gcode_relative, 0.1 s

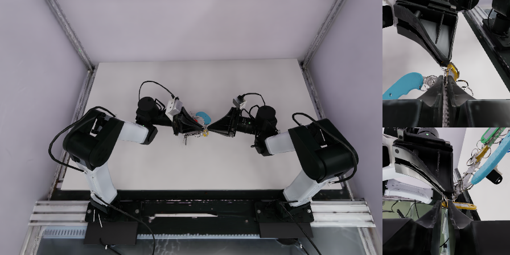R 275 -58 166, 29 96 -4, 18 -10 -98, 3. L 275 -8 168, -16 -99 4, -99 16 2, 2. Camera -115 -1 853, 49 3 -87, 0 -100 -3

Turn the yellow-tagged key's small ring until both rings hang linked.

T1 G91 G1 X-0.4 Y0.0 Z-0.3 A0.5 B0.9 C-1.3 S0.0
T2 G91 G1 X0.0 Y-0.2 Z-0.3 A0.0 B0.0 C0.0 S0.0
